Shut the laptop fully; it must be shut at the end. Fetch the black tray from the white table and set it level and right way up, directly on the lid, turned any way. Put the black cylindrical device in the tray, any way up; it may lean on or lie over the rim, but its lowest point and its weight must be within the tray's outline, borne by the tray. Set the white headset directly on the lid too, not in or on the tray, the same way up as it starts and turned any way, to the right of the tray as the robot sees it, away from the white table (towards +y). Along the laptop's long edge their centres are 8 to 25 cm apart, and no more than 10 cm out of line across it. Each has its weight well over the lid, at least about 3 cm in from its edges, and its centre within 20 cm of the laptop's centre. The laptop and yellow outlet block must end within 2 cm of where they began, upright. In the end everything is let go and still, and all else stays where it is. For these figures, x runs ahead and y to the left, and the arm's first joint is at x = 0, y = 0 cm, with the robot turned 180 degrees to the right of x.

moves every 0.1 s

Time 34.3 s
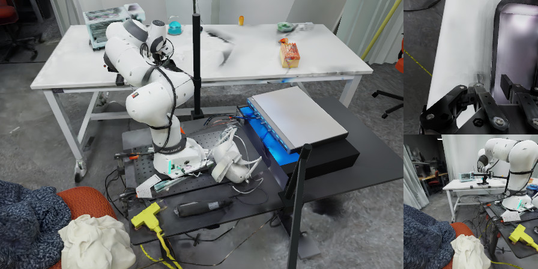C543 R430719635485596524471473592032e424618508

R499498499500500500491
R499498498500500500494
R500498497
R500499497
R500499497
R500499497
R500499497
R500499497
R500499497
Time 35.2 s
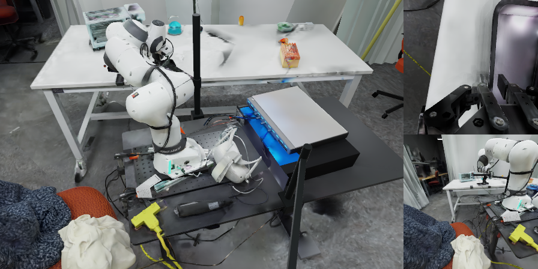C543 R430719635485596524471473592024e424618507

R500498497500500500476
R501498498500500500476
R501498498500500500480
R501497499500500500489
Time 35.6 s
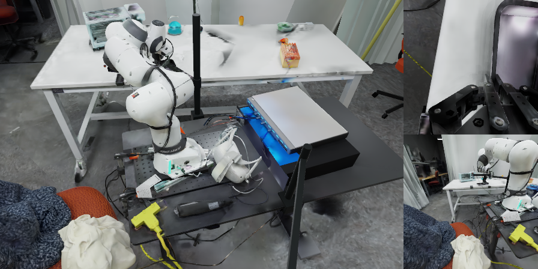C543 R430719635485596524470473592009e424618507

R501499499500500500491
R500500499500500500492
R500500499500500500492
hold
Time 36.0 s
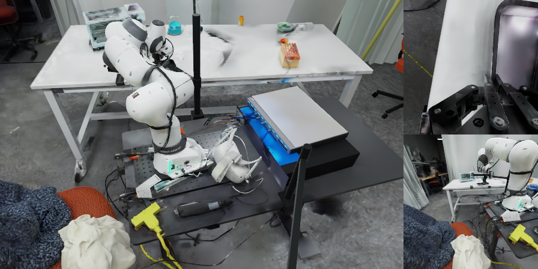C543 R430719634485596524471473592009e423617507

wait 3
R500489500
R500477500
R500465501
R499457500
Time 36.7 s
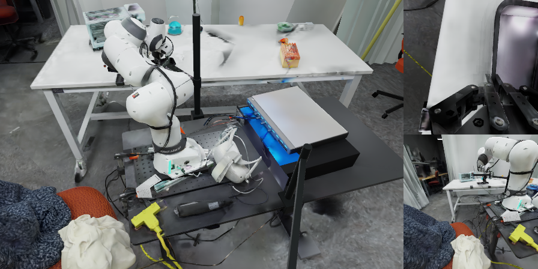C543 R430714635485596525471471591009e423615506

R499453498
R500454497
R501467496
R501480496
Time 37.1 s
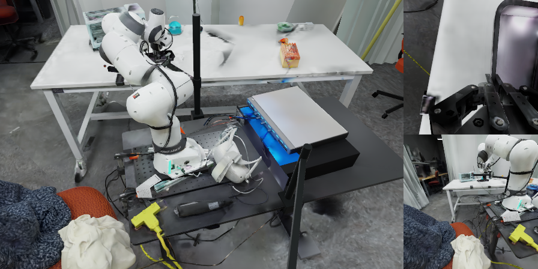C543 R429703635484595526470470591009e423610504

R502491496497501499492
R502497497497501499492
R502498498498501498492
R501496500
